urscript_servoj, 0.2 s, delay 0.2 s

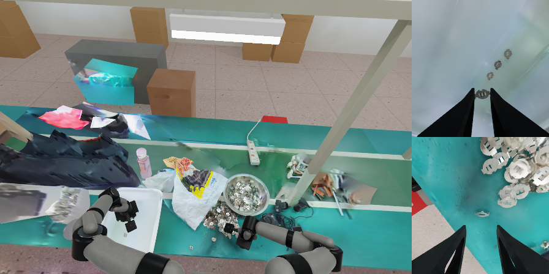R joints -47 50 -78 -119 36 71 -10, 292 -145 42, -2 -1 -100, 93 -36 -2, 41. L joints -70 68 -89 -70 -43 -49 -28, 339 439 116, 0 0 -100, -56 83 0, 20. Camera -82 54 1170, 70 3 -71, 7 -100 3
servoj([-0.8192, 0.8757, -1.3545, -2.0826, 0.6319, 1.2439, -0.1721]) # right
rq_move(140) # right
servoj([-1.2262, 1.1921, -1.5544, -1.2162, -0.7581, -0.8574, -0.4818]) # left
rq_move(197) # left

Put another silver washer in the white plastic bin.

servoj([-0.8224, 0.8687, -1.3572, -2.0838, 0.6234, 1.2380, -0.1714]) # right
rq_move(137) # right
servoj([-1.2258, 1.1901, -1.5539, -1.2117, -0.7593, -0.8543, -0.4840]) # left
rq_move(228) # left
